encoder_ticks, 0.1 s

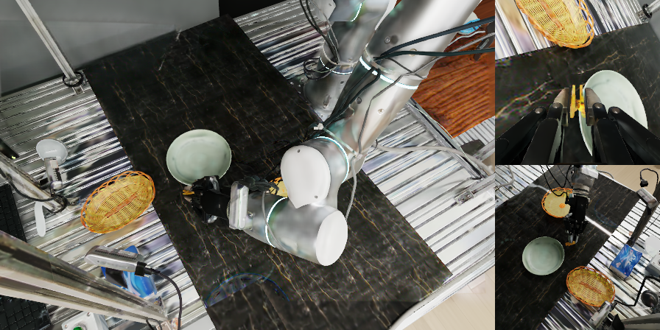R joints 65 -39 -20 118 -49 34 103, 577 158 96, 41 -70 -58, -43 -71 56, 13. Camera 611 507 894, -24 -39 -89, -88 47 3
2783,1604,1818,3394,1486,2436,3221,13

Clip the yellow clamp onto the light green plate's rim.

2789,1598,1808,3427,1455,2461,3244,0
